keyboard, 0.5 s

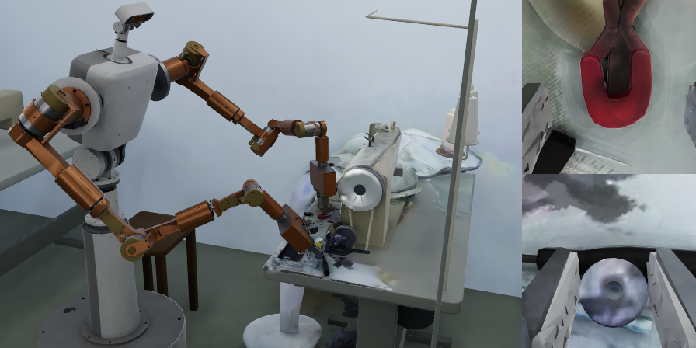R 166 810 1557, 69 72 5, 7 0 -100, 20. L 215 818 1903, 5 100 -5, 21 -5 -98, 42. Camera 858, 0 34 94, 100 0 0

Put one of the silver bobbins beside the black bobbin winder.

R> d49 f25 s14 x7 L> x1
